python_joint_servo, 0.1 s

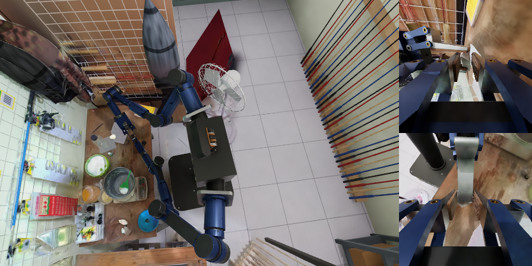R joints 154 -119 -83 -41 116 -156, 421 -323 110, -19 51 -84, 91 41 4, 26. L joints -155 -122 30 62 -16 132, 416 -312 103, 40 -87 -30, -12 27 -96, 19. Camera 47 254 1516, -7 -34 -94, -98 19 0
right.servo_j([2.687, -2.080, -1.447, -0.709, 2.026, -2.728])
right.gripper.move(0.026)
left.servo_j([-2.701, -2.132, 0.519, 1.084, -0.273, 2.308])
left.gripper.move(0.019)

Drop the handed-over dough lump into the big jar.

right.gripper.move(0.024)
left.servo_j([-2.692, -2.174, 0.454, 1.173, -0.271, 2.231])
left.gripper.move(0.013)
